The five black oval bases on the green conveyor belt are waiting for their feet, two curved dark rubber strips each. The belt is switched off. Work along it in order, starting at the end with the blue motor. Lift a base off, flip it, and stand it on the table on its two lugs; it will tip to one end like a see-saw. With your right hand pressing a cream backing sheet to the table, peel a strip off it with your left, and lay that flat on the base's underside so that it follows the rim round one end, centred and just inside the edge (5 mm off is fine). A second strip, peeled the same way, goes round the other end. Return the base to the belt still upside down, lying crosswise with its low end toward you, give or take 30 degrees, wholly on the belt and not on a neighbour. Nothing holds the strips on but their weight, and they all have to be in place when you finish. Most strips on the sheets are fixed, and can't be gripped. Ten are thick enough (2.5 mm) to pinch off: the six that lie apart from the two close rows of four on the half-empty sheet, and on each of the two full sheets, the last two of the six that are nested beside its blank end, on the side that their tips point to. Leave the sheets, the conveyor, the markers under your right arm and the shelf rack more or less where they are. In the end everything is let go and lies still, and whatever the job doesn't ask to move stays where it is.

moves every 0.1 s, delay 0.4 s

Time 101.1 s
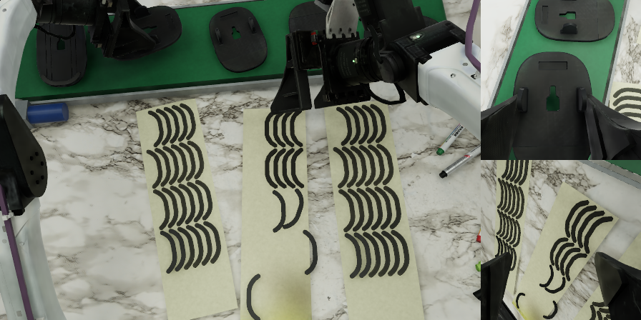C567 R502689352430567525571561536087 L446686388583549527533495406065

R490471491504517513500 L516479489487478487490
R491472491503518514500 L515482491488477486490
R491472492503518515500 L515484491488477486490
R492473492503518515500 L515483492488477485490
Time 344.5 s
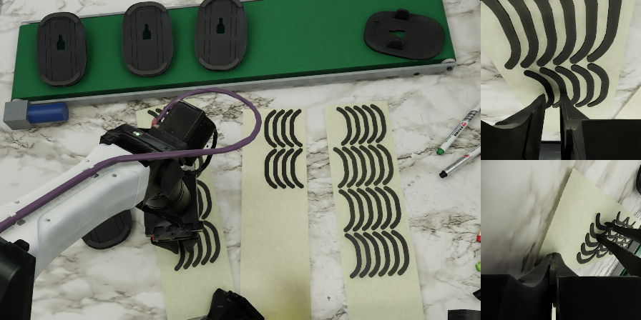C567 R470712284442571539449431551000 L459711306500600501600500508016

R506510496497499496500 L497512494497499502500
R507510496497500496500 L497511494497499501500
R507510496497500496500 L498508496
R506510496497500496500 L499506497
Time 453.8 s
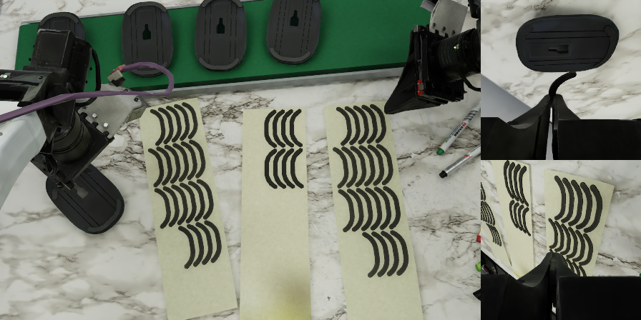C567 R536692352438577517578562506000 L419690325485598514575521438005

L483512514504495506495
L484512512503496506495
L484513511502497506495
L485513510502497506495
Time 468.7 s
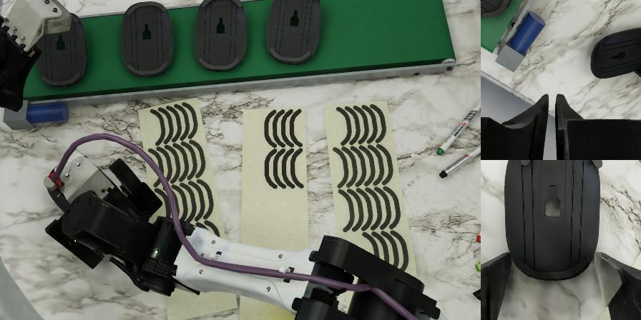C567 R425710319440555558570500572087 L404677350519597516567499426010

R500498500501500501489
R500498500501500500494
R500497500501500501485
R500495501501500501485
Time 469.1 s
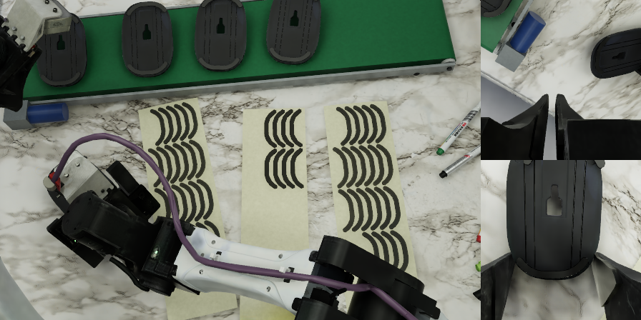C567 R425710319440555558569500572080 L404677350519597516567499426010

R500490501501500502485
R499486501
R499477501
R500467500
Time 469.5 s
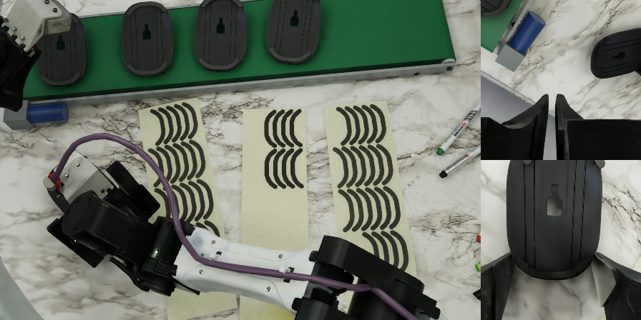C567 R425710319439555558569500572080 L404677350519597516567499426010

R500452500
R500436500
R510424508500502502490
R508429509501503503490
R520430515500504503490
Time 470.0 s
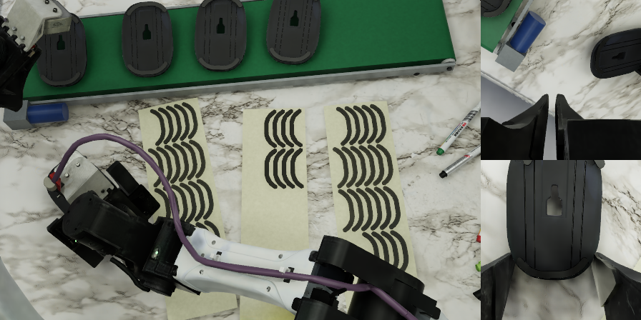C567 R426710319440555558569500572080 L404677350519597516567499426010

R528443522500506502490
R539455526499508500490
R540464525498508500490
R543473524498508499490
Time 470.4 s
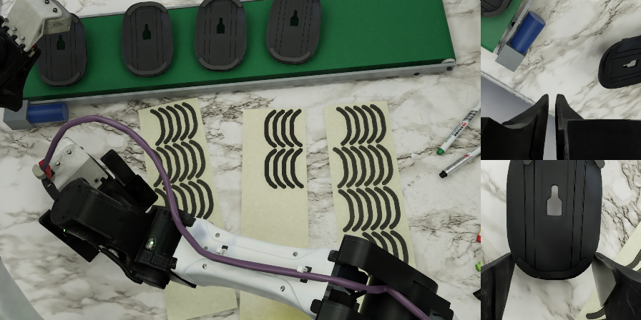C567 R427699319441557558569499572079 L404677350519597516567499426010

R543479522498508499490
R540484518498507499490
R541483520498507499490
R541480522498508501490
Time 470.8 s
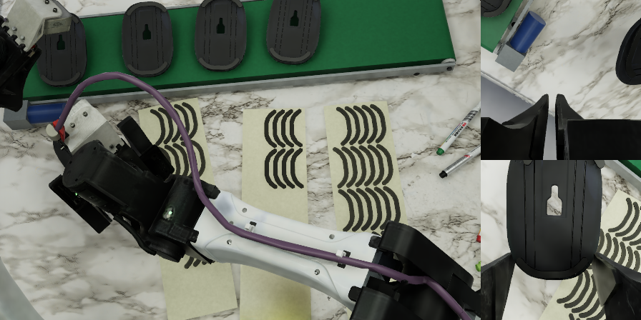C567 R436688327445556561574500567079 L404677350519597516567499426010

R539480521499507501490
R540481521499508501490
R541482522499508501490
R538484519499507501490
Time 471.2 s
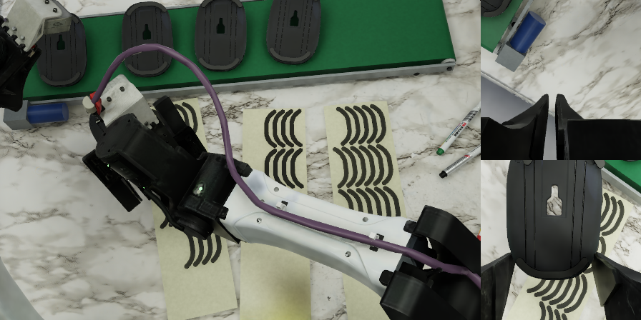C567 R448687333451559564579499562079 L404677350519597516567499426010

R540485520499507501490
R541485521500508501490
R537485520500507502490
R538484521501507502490
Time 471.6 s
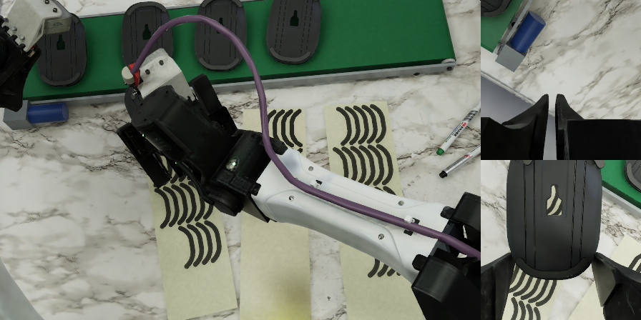C567 R460685340457561566583499555079 L404677350519597516567499426010

R538484522501507502490
R536484521502506502490
R537482523503507502490
R537482524503507502490
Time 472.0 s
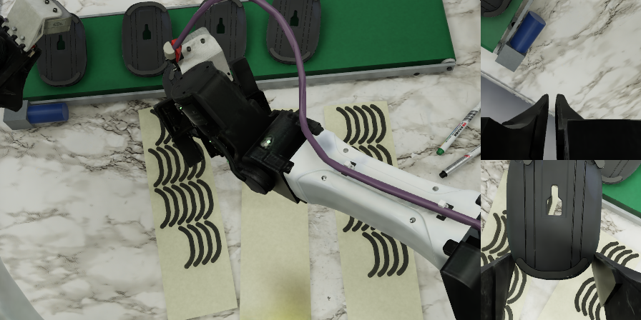C567 R473685346463563568587499549079 L404677350519597516567499426010

R534482522503506502490
R536482524504506502490
R538483524504506502490
R535483522504505502490
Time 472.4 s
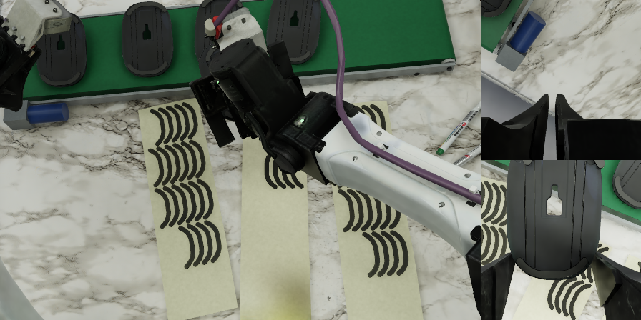C567 R485686352469564570591499541079 L404677350519597516567499426010

R536482524505506502490
R536482524505506502490
R534482523505505502490
R536483524505505501490
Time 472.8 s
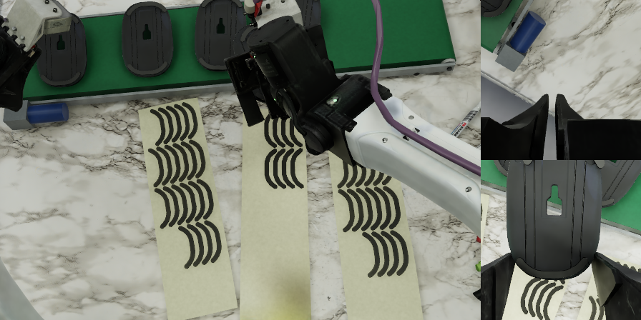C567 R497685359475564572594499534079 L404677350519597516567499426010

R537482525505505501490
R534483523506505501490
R536484523506505501490
R537484524506506501490
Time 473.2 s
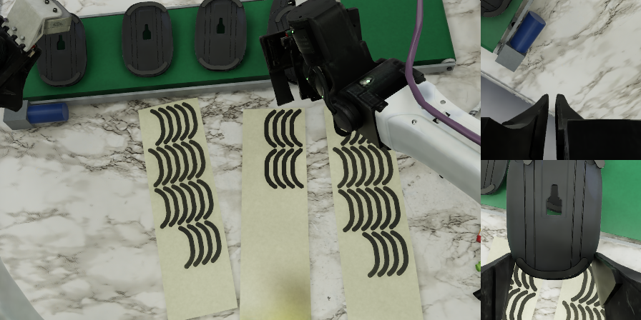C567 R508685366480564575597499526079 L404677350519597516567499426010

R534484523506505501490
R536485525506505502490
R536488526506505502490
R533491524506505501490
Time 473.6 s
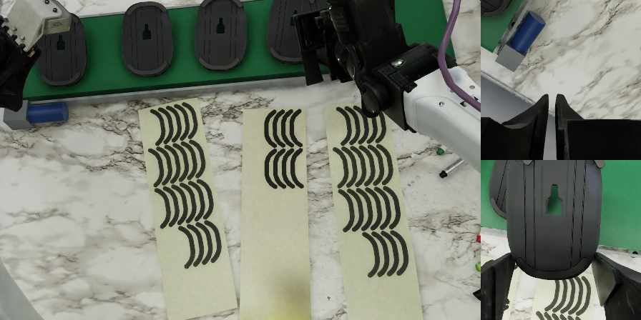C567 R520685372486563577598499519079 L404677350519597516567499426010

R533498525506505501490
R532505525506505500490
R529512524505504500490
R521523518503503499490
